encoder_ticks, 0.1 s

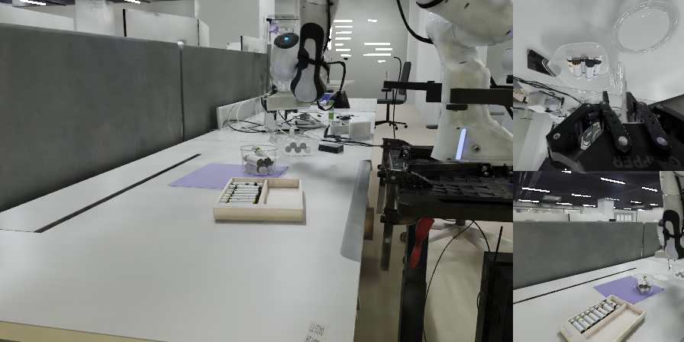R joints 34 52 -59 -132 -3 183 71, 525 -358 144, 16 -70 -70, 96 26 -4, 32. Camera 228 1377 306, 21 -96 -20, -98 -21 0
2432,2642,1379,551,2017,4130,2851,32

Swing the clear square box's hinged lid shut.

2423,2621,1381,500,2087,4180,2930,33
